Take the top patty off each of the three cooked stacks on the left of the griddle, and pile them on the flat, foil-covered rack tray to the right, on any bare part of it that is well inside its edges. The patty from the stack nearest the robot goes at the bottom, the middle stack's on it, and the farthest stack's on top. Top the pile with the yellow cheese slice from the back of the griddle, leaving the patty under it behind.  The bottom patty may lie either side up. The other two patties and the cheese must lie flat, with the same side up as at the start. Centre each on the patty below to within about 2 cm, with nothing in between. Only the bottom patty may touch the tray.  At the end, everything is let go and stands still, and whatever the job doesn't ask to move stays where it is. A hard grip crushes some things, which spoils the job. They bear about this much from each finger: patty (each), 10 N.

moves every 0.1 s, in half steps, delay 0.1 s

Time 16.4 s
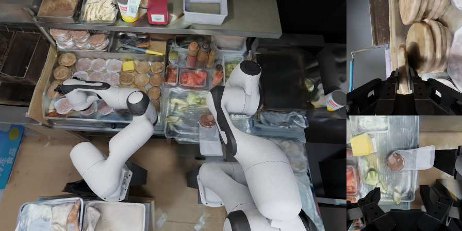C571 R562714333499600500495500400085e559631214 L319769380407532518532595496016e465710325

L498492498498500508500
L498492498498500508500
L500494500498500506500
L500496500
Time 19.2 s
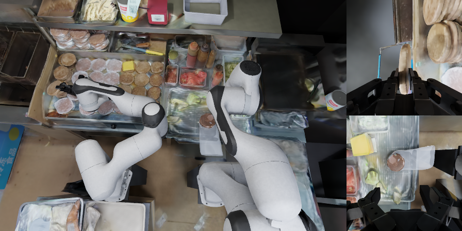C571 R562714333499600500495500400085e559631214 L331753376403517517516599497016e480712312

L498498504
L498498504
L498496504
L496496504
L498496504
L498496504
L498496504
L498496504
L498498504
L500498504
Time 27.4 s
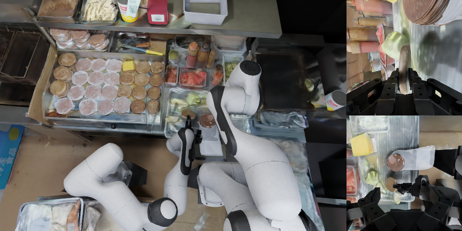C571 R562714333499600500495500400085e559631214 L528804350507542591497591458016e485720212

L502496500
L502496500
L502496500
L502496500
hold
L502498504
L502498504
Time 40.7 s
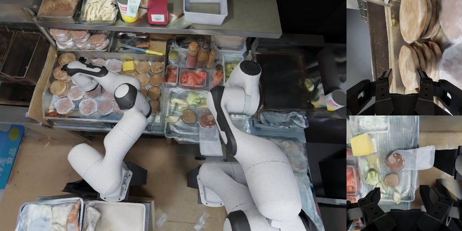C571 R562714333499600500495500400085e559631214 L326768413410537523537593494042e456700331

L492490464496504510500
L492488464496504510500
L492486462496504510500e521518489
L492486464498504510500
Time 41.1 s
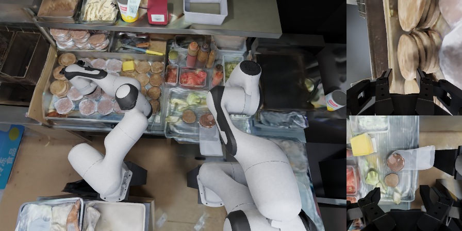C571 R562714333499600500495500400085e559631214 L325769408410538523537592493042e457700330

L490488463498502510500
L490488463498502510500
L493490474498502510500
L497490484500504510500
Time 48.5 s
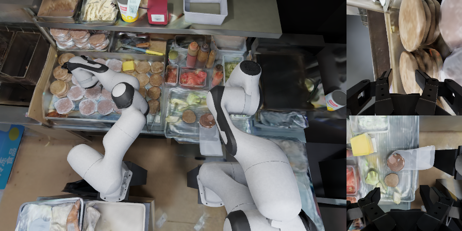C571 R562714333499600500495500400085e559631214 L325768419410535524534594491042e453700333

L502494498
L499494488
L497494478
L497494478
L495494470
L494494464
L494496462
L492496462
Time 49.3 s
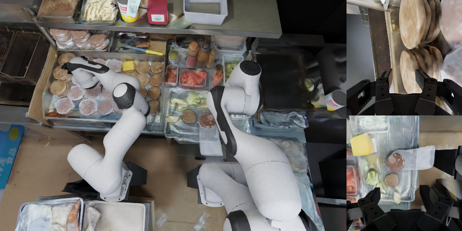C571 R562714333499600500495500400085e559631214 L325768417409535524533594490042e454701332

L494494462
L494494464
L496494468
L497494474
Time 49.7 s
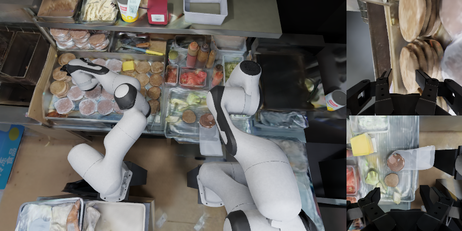C571 R562714333499600500495500400085e559631214 L324768413409535524533594490042e455701332

L499494480
L499494486
L499494488
L499496488
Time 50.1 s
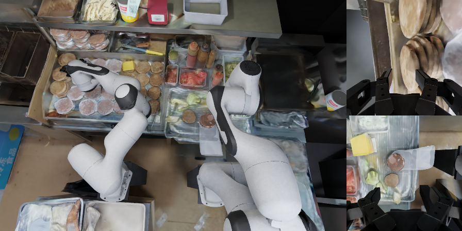C571 R562714333499600500495500400085e559631214 L324768412409534524533594491042e456701331

L499496488
L500496490
L500498496
hold
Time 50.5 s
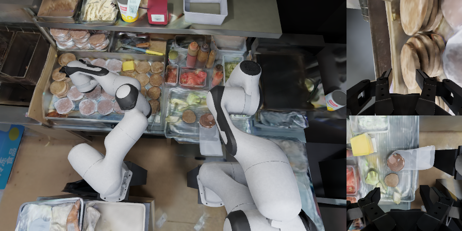C571 R562714333499600500495500400085e559631214 L324768410409535524534594491042e456701331

hold
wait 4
L495502488
L491502476
L490502463
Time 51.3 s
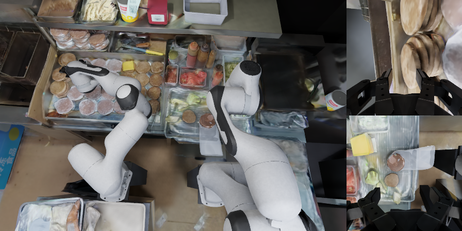C571 R562714333499600500495500400085e559631214 L324768410409535525534594491042e457702331

L490500453
L490498449
L491496447
L498498462
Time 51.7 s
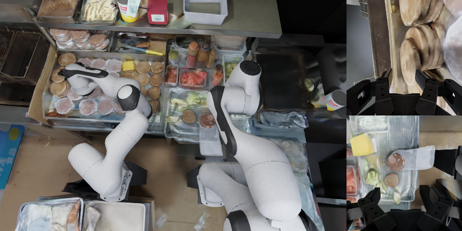C571 R562714333499600500495500400085e559631214 L322768405410535525534594491042e458703330

L505500472
L519502481
L531504485
L536506494
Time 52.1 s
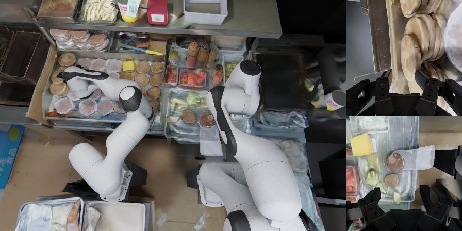C571 R562714333499600500495500400085e559631214 L322768401409535524533594491042e459704329

L538510500
L536512506
L530514505
L526518503
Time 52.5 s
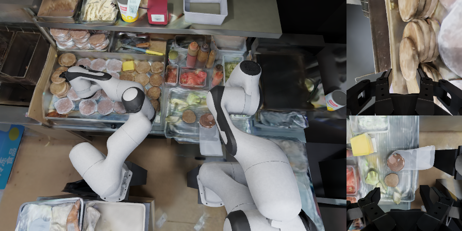C571 R562714333499600500495500400085e559631214 L326768402409534525533594491042e462704328

L524522503
L524526503
L524528505
L520526505
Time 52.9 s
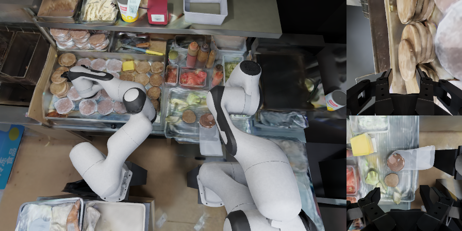C571 R562714333499600500495500400085e559631214 L328769402409534525533594491042e463704327

L518522507
L514518507
L512516507
L512516507
L512516507
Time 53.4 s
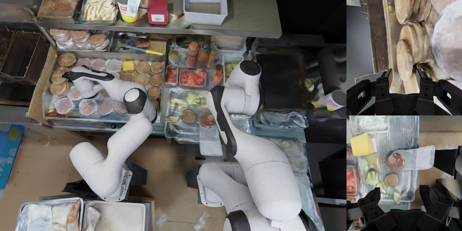C571 R562714333499600500495500400085e559631214 L329769402409534525533594491042e464704327

L512516507
L508512504
L504506502
hold
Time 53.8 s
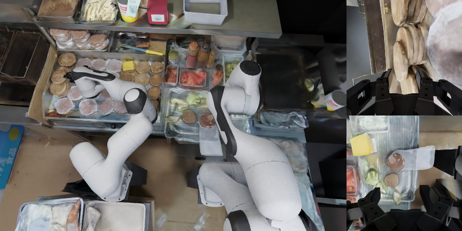C571 R562714333499600500495500400085e559631214 L330772403409534524533594491042e464705327

hold
hold
hold
hold
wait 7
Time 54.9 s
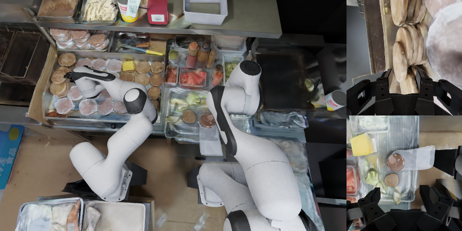C571 R562714333499600500495500400085e559631214 L330772403409534524533594492042e464705327

L496498502498498500500
L490498504
L480498507
L473500513
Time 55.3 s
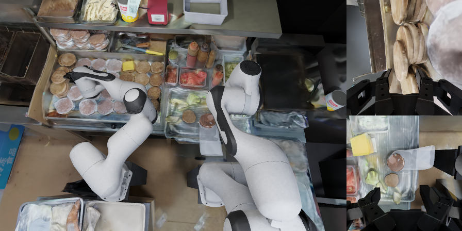C571 R562714333499600500495500400085e559631214 L330772402409534524533594491042e464705327

L471500515
L473502517
L477502519
L481502519
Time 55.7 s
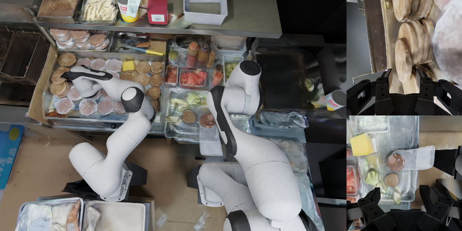C571 R562714333499600500495500400085e559631214 L326771403409534522533594491042e461705328

L487502517
L487502515
L485500513
L487500511
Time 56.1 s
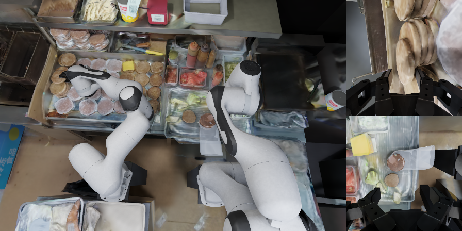C571 R562714333499600500495500400085e559631214 L323771403409534522533594491042e459705330

L491500512
L497502514
L499504514
L501504514
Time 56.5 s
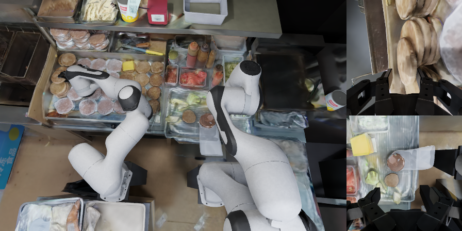C571 R562714333499600500495500400085e559631214 L322771403409534522533594491042e458705330

L500502510
L498502506
L498502504
hold
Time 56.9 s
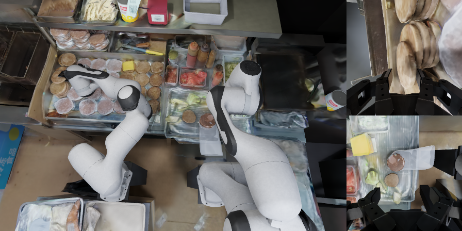C571 R562714333499600500495500400085e559631214 L322771405409535523534594491042e457705331

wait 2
L498494500
L496488500
L494482500
L492476500
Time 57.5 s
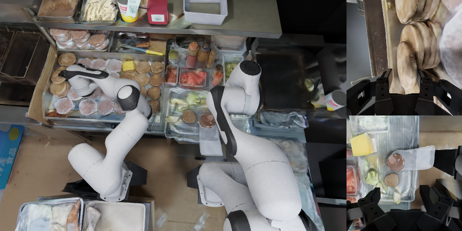C571 R562714333499600500495500400085e559631214 L322771405409535523534594491042e457704331

L492472502
L490472502
L496482504500500502488
L502492506500500502488
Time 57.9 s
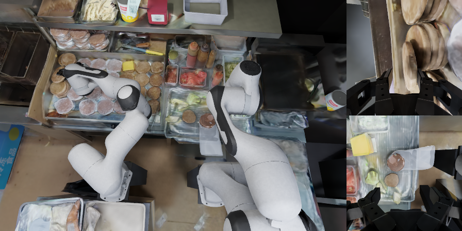C571 R562714333499600500495500400085e559631214 L321767406409533524532594491042e457704331

L502498506500500504489
L500500506502498506500
L496500504502498508500
L494498502502498508500
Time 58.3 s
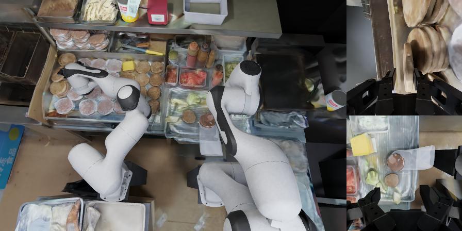C571 R562714333499600500495500400085e559631214 L321767407409533525532594491030e457704331

L494498500502498508486
L494494498504496506486
L496494498504496504486
L496492498506496504500
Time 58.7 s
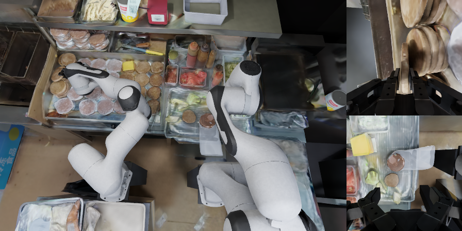C571 R562714333499600500495500400085e559631214 L321768408408532525530595490016e456706331

L498492498504496504500
L500494498
hold
hold
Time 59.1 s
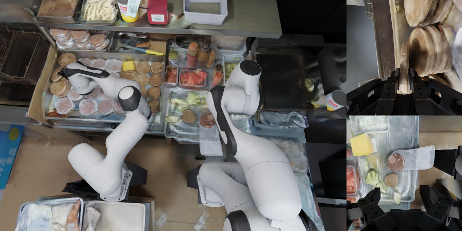C571 R562714333499600500495500400085e559631214 L320767408408530524529595492016e457707331

hold
hold
L506498494504500510500
L508496490505500518500
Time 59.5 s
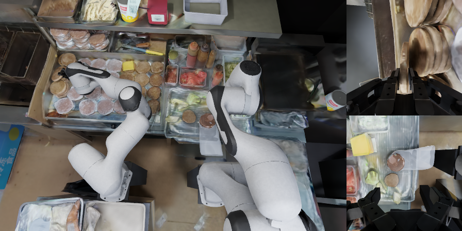C571 R562714333499600500495500400085e559631214 L320767408407529524528596492016e457708330

L519480487505500522500e539556472
L529466485505502522500
L539446482503502518500
L545430476501500512500
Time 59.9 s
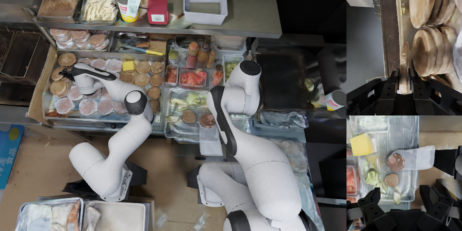C571 R562714333499600500495500400085e559631214 L323765408405520525519598495016e462714327

L549424470
L550426464
L534454464496496496500
L518482465494496492500
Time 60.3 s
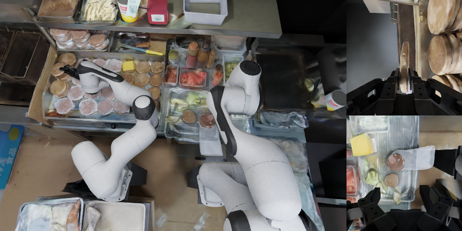C571 R562714333499600500495500400085e559631214 L330752408404511527511599498016e469715322

L504504468494496490500
L497514472492496490500e498450506
L495516476492496490500e496454508
L497514480495496488500
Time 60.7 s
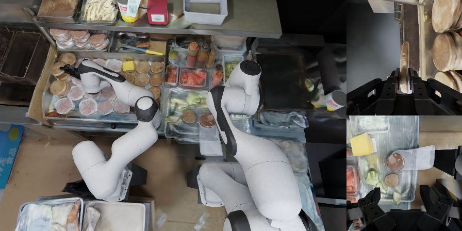C571 R562714333499600500495500400085e559631214 L332750406404510527510599497016e472712320

L499512484497496488500
L500512490498496490500
L502512496498498492500
L502508500
